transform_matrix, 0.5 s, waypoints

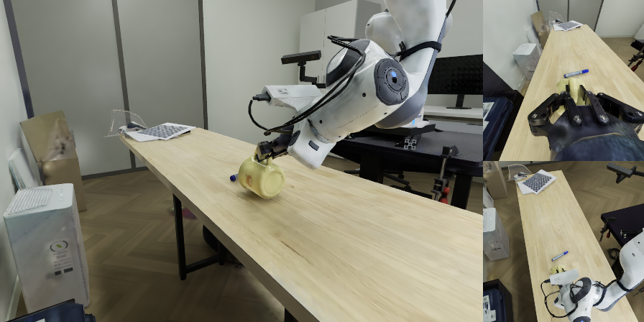R 623 2 103, -7 -86 -50, -100 7 1, 30. Camera 1060 501 266, -57 -78 -26, -81 59 0
matrix: -0.027 -0.997 -0.067 0.623 -0.502 0.072 -0.862 0.002 0.865 0.010 -0.502 0.103; gripper: 0.030

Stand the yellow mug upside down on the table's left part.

matrix: -0.016 -0.998 -0.063 0.627 -0.339 0.065 -0.938 0.003 0.940 0.006 -0.340 0.099; gripper: 0.000
